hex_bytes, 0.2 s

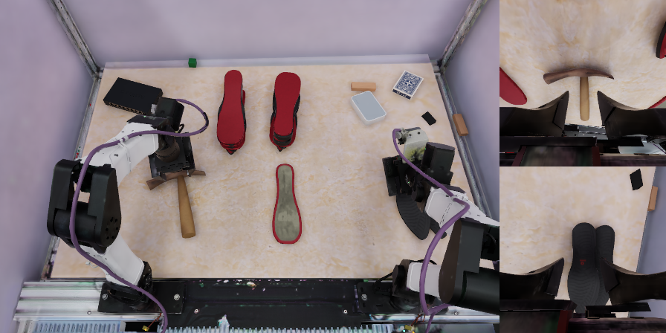R 384 910 463, 4 71 71, 98 -18 13, 78. L -228 891 477, -6 97 25, 98 1 20, 61. Camera 956, -3 87 49, 100 3 0

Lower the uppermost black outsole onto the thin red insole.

7C97F28387FD7F78021B2800800800800800800509
